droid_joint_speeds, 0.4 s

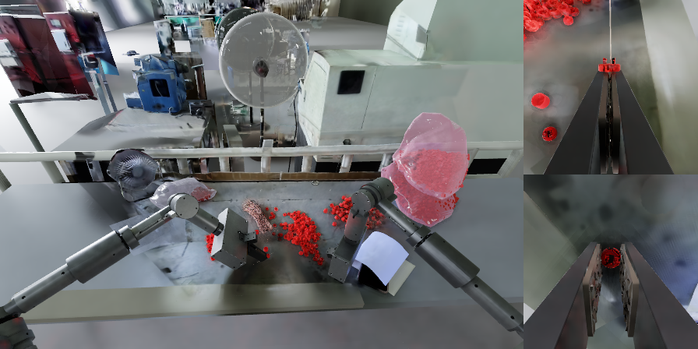R joints 132 -86 -105 -78 37 105 -18, 516 -237 13, -1 -1 -100, 81 -58 0, 11. L joints 48 101 -65 -74 -59 65 47, 548 0 65, 0 -71 -71, -100 0 0, 0. Torso joints 199. Base. Camera 80 3 694, 82 0 -58, 0 -100 0

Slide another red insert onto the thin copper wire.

[-0.06, 0.07, 0.17, -0.22, 0.25, -0.06, -0.25, 0.92, 0.00, 0.00, 0.00, 0.00, 0.00, 0.00, 0.00, 1.00, 0.000, 0.000, 0.000, 0.000]
